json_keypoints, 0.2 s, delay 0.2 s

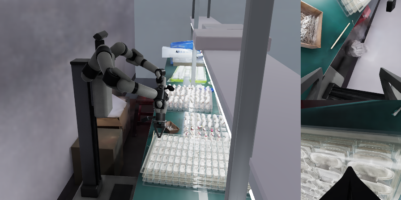R 392 -302 107, -2 -34 -94, 9 93 -34, 0. L 357 97 173, -10 -87 -49, -57 -35 74, 81. Camera 496 -1753 859, -10 93 -34, 99 11 0
{"right": {"points": [394.6, -260.7, 219.2, 391.3, -311.3, 110.0, 393.0, -292.6, 103.1]}, "left": {"points": [368.4, 200.8, 231.9, 328.0, 79.0, 210.4, 385.6, 114.5, 136.0]}}

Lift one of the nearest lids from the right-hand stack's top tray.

{"right": {"points": [394.0, -260.7, 209.6, 390.2, -311.4, 100.4, 392.0, -292.5, 93.4]}, "left": {"points": [368.3, 200.7, 231.9, 328.0, 79.0, 210.2, 385.3, 114.5, 136.1]}}
